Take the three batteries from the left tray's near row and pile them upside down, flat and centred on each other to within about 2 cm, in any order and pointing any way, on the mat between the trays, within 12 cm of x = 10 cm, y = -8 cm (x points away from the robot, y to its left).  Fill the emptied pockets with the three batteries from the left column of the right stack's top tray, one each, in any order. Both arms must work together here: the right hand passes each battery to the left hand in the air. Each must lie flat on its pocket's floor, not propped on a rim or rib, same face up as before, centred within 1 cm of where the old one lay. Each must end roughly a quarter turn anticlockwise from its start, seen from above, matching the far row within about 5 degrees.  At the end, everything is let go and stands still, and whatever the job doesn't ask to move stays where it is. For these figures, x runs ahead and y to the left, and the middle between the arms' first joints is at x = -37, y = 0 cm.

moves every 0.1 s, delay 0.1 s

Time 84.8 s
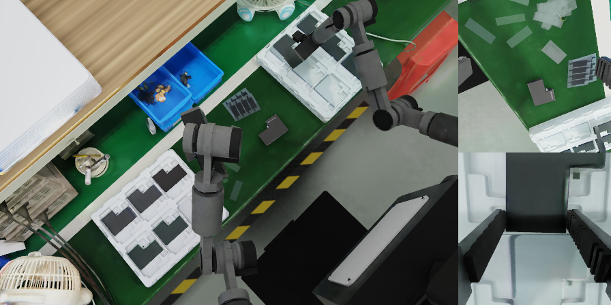C576 R553785400481596519571500570043e603738332 L490740309506599516464487593087e492708243

R500495500 L499494500494501509500e501482506
L500497500e496494501
hold
hold
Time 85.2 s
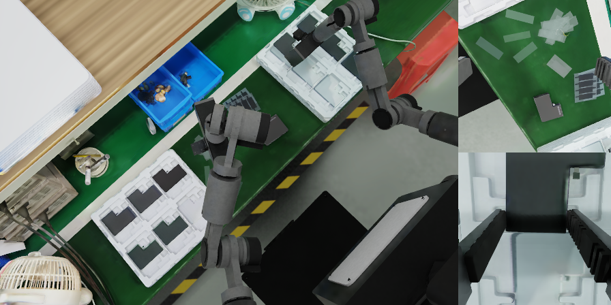C576 R553784400481596519571500570043e603737332 L491738309495600508467491594087e493701246

hold
R482493484500493501490e494498495
R441476440501475503490e480494478
R404454385503454507490e468490458
R437468418502469505490e479493471
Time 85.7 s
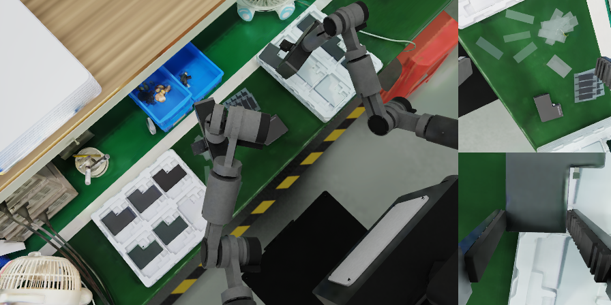C576 R536776382473595515549501587043e598735326 L491738309495600508467491594087e493701246

R443460400503465506490e479490466
R433437350508446509490e473484449
R460459399505465507490e483489466
R481468421504474506490e490491473
